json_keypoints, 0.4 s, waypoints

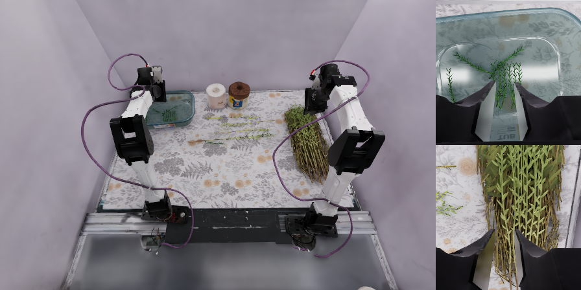R 471 -304 170, 46 2 -89, 4 -100 0, 25. L 533 408 152, 76 7 -65, 9 -100 -1, 25. Camera -145 41 850, 51 7 -86, 9 -100 -3
{"right": {"points": [415.2, -306.2, 276.6, 469.9, -281.1, 170.3, 471.7, -326.5, 170.2]}, "left": {"points": [441.7, 399.4, 229.9, 534.6, 385.1, 152.0, 530.7, 430.3, 152.2]}}

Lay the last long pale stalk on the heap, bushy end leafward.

{"right": {"points": [340.9, -271.4, 332.7, 403.5, -256.2, 229.0, 398.1, -301.7, 229.1]}, "left": {"points": [388.6, 304.7, 241.9, 459.9, 239.4, 167.2, 481.4, 280.1, 166.3]}}
